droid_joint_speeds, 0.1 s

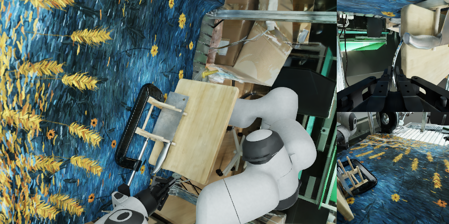R joints 13 61 25 -80 5 50 -22, 296 256 144, -93 -37 1, 37 -93 -2, 5. Camera 1067 -76 634, -81 11 -58, -59 -20 78

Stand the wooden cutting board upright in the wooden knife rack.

[0.00, 0.03, 0.01, 0.04, -0.01, -0.02, 0.02, 1.00]
